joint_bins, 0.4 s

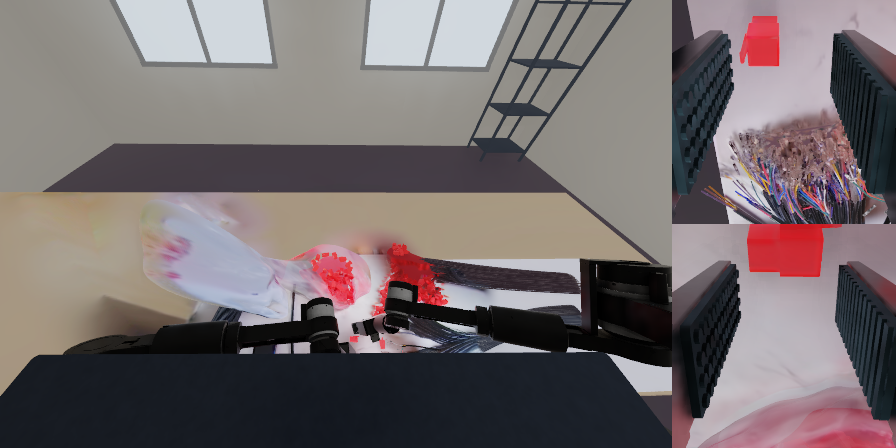R joints -48 66 -86 28 59 -119, 406 -121 41, 32 10 -94, -29 96 0, 36. L joints 48 92 -75 135 -65 7, 232 -85 87, 1 -28 -96, 100 4 0, 36. Torso joints 404. Base. Camera 105 -2 893, 70 -2 -72, -1 -100 2

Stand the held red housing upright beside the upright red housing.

138 129 128 148 137 164 111 128 128 128 128 128 128 113 128 128 128 128
